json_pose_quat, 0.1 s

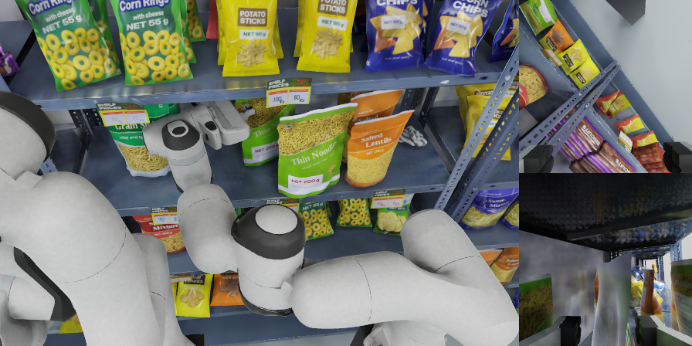R 555 49 221, 38 -92 6, -92 -38 -6, 40. L 94 557 -31, 47 11 -88, -74 60 -32, 78. Camera -290 96 865, 67 -7 -74, -10 -99 0
{"right": {"position": [0.555, 0.049, 0.221], "rotation": [0.387, 0.560, -0.398, 0.615], "gripper": 0.040}, "left": {"position": [0.094, 0.557, -0.031], "rotation": [0.239, -0.444, 0.861, -0.061], "gripper": 0.078}}

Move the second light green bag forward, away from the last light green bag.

{"right": {"position": [0.553, 0.050, 0.222], "rotation": [0.387, 0.564, -0.398, 0.611], "gripper": 0.043}, "left": {"position": [0.094, 0.557, -0.030]}}
